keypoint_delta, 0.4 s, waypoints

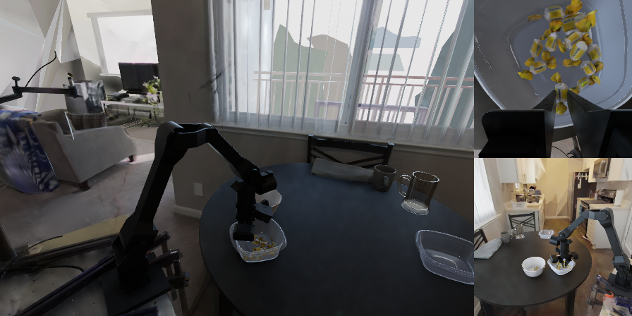R 27 564 639, 0 100 0, -9 0 -100, 12. Camera 617, 0 41 91, 100 0 0

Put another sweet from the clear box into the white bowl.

R514455550502499490501499514
